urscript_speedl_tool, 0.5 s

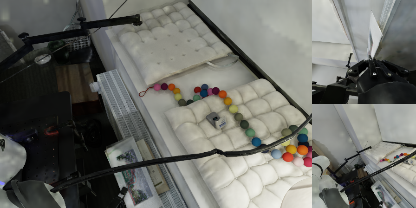R -118 871 221, 42 -12 90, 10 99 9, 6. Camera 897, 0 81 58, 100 0 0

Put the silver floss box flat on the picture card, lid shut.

speedl(in_tool([0.001, 0.000, 0.001, 0.00, 0.01, 0.01]), a=5)
rq_move(96)
